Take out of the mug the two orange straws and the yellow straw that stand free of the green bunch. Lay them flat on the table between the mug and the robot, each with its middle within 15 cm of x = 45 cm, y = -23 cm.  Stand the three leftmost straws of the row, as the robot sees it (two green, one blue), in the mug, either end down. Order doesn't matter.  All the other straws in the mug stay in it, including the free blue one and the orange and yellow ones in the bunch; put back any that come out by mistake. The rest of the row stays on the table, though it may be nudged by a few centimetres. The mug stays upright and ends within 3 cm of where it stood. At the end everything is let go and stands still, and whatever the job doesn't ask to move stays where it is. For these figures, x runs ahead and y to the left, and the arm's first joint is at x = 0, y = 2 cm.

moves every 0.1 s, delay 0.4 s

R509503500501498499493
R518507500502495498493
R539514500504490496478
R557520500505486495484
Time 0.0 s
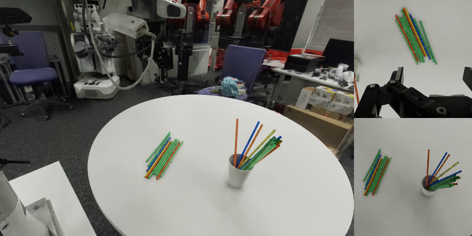C529 R485541384499599517431487571088e397457294

R575527501507481493470
R585532504508478493480
R592535506508476492471
R595536507508476492478
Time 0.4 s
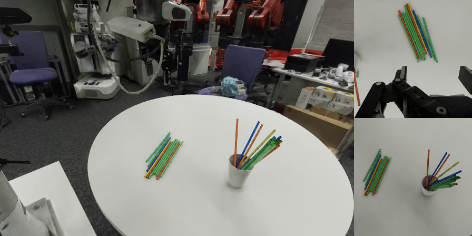C529 R488542384500598518428488568078e398457295

R597535508508475491479
R598535509508475490489
R599534508508475490489
R599534506508476489500
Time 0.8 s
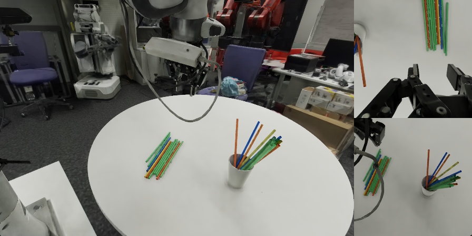C529 R509550382503597526415488552047e410457303

R586535508507479491500
R572536510506482494500
R547532514504487497500
R529527517503491498500
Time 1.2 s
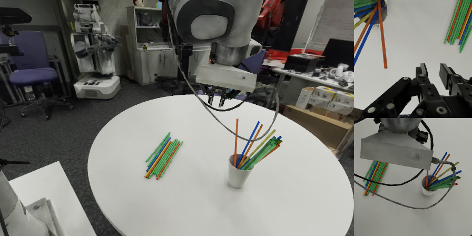C529 R539561383504593536404494526025e431462319

R515515515502494499500
R507505511503496500500
R504497506503498500500
R502495502503499500500
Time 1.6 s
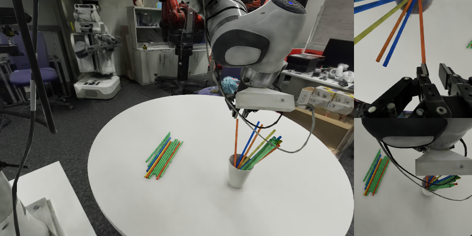C529 R557571383504591541401499512024e446472328

R501495501
R500497501
R499498500
R499498500
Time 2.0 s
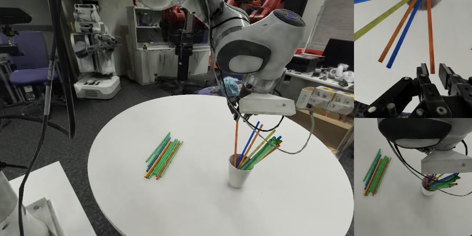C529 R561576387504591541400500508024e451476331

hold
hold
hold
hold
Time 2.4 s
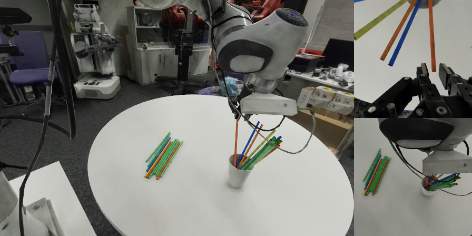C529 R561575387504591542400500508024e451476331

hold
hold
hold
R497506502
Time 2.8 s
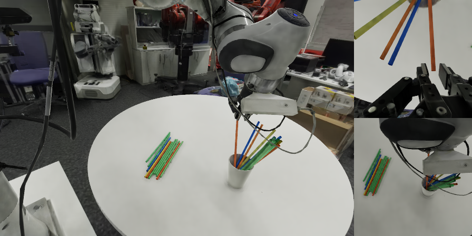C529 R561575387503590543400500507024e451476330

R495513505
R495520508
R496526510
R500528509
R503528509
R505521505499501497500
R506514503499501497500
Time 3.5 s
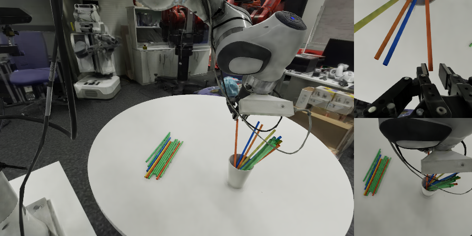C529 R560576389502590544400499507024e451476331

R506508501499501497500
R507504500499501497500
R507503500499501496500
R507503500499501497500
